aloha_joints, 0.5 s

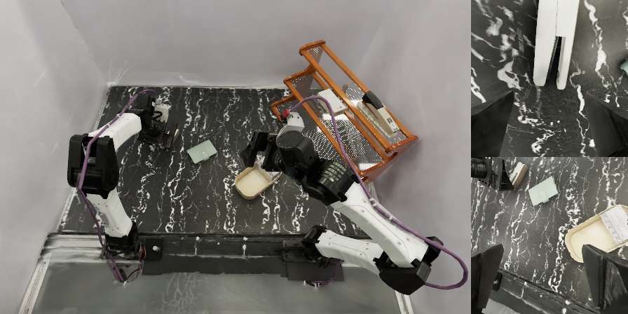R joints 48 54 66 -42 17 40, 213 -107 291, 77 43 -48, 22 -87 -43, 92. L joints -5 107 75 -36 5 9, 399 259 52, 38 -12 -92, -26 -97 2, 81. Camera -179 -40 931, 51 0 -86, 1 -100 1
[-0.088, 1.870, 1.317, -0.620, 0.091, 0.161, 0.88, 0.842, 0.947, 1.148, -0.731, 0.290, 0.690, 1.00]

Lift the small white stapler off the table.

[-0.089, 1.837, 1.292, -0.558, 0.140, 0.254, 0.87, 0.842, 0.947, 1.148, -0.731, 0.290, 0.690, 1.00]
